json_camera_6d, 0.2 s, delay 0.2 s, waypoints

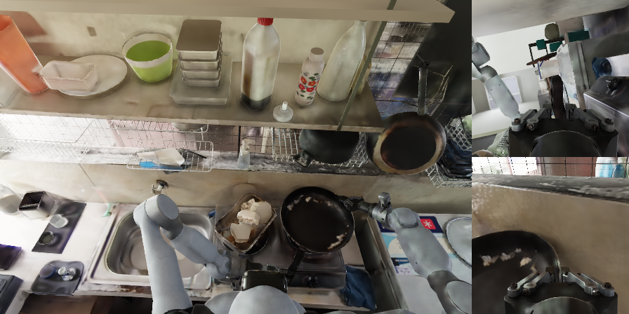R 487 194 1190, -55 -19 81, 81 -35 47, 8. L 223 463 978, 99 11 1, -7 51 86, 22. Camera 1257, 1 -67 -74
{"right": {"position": [0.487, 0.194, 1.190], "rotation": [-0.202, -0.916, -0.347, 0.810, -0.355, 0.467], "gripper": 0.008}, "left": {"position": [0.223, 0.463, 0.978], "rotation": [-0.094, 0.852, -0.515, -0.066, 0.511, 0.857], "gripper": 0.022}}

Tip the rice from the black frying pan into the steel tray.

{"right": {"position": [0.485, 0.195, 1.191], "rotation": [-0.203, -0.917, -0.344, 0.809, -0.355, 0.469], "gripper": 0.040}, "left": {"position": [0.223, 0.463, 0.982], "rotation": [-0.090, 0.854, -0.512, -0.065, 0.508, 0.859], "gripper": 0.052}}
